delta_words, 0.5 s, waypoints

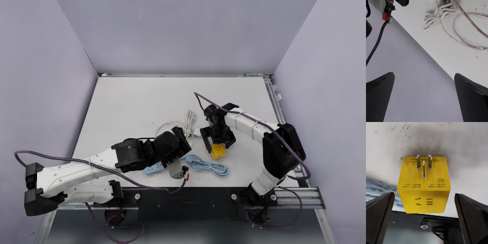R 170 793 332, 1 100 -2, 97 0 26, 81. L -35 631 309, 47 71 52, -69 66 -28, 85. Camera 853, 0 86 52, 100 0 0

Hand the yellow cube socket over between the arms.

R down 28 near 2 tipaway 0 close 6 L down 1 tipaway 0 open 1
